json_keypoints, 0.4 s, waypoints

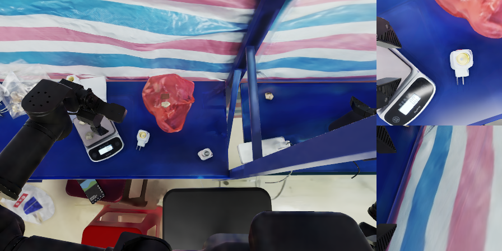R 484 -440 158, 75 32 -58, 38 -92 -2, 108. L 386 446 93, 0 0 -100, -93 35 0, 49. Camera 172 155 951, 23 0 -97, 0 -100 0
{"right": {"points": [393.5, -478.8, 227.0, 459.1, -381.0, 159.1, 508.0, -499.1, 156.6]}, "left": {"points": [386.2, 445.8, 212.7, 353.9, 458.1, 92.7, 418.6, 433.6, 92.8]}}

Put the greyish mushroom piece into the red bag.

{"left": {"points": [352.2, 520.1, 204.1, 317.8, 539.1, 84.1, 387.1, 500.8, 84.2]}}
